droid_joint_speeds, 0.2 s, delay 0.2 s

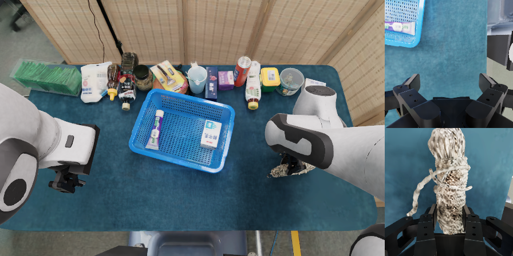R joints -9 19 -1 -131 -10 126 30, 418 -345 67, -40 -7 -91, -89 -20 41, 33. L joints 0 -41 0 -154 0 113 45, 329 250 314, 0 1 -100, -100 0 0, 85. Camera 231 -21 843, 37 3 -93, 7 -100 0

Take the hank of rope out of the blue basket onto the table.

[0.00, 0.07, -0.01, 0.01, -0.01, 0.06, 0.00, 1.00, 0.00, 0.00, 0.00, 0.00, 0.00, 0.00, 0.00, 0.00]
